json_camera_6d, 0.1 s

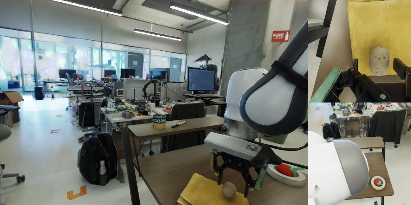R 234 256 447, -3 99 16, -75 -13 65, 68. Camera 371, 5 -98 -17
{"arm": {"position": [0.234, 0.256, 0.447], "rotation": [-0.664, 0.099, -0.741, -0.747, -0.131, 0.651], "gripper": 0.068}}

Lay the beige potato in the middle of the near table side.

{"arm": {"position": [0.228, 0.268, 0.454], "rotation": [-0.664, 0.097, -0.742, -0.747, -0.149, 0.648], "gripper": 0.068}}
